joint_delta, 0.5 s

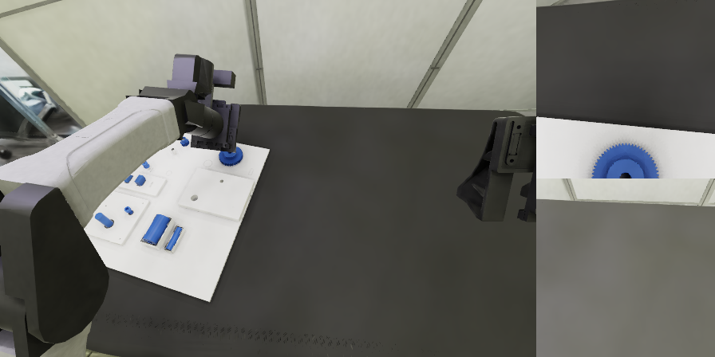R joints 1 71 72 -41 0 0, 338 -246 238, 76 1 -65, 2 -100 0, 73. L joints -9 134 115 -32 0 0, 564 160 66, 61 -10 -78, -16 -99 0, 50. Camera 161 7 526, 57 8 -82, 4 -100 -6

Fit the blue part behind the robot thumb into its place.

R500500500500500500501 L500577594466500500499
